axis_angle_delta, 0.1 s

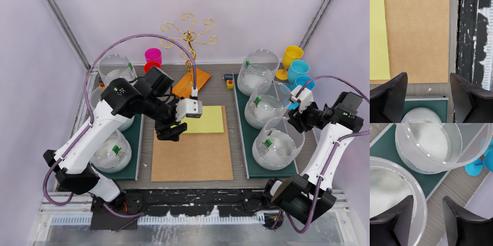R 257 -381 234, 69 35 -63, 62 -73 28, 40. L 163 45 322, -1 -62 -78, -100 0 1, 54. Camera -169 8 955, 49 2 -87, -1 -100 -2

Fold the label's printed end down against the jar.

right position: 0.1 -0.6 3.8; rotation: -0.76 -0.64 -0.11 4.5; gripper: 4.0
left position: 0.0 0.0 0.0; rotation: 0.12 -0.36 0.92 0.1
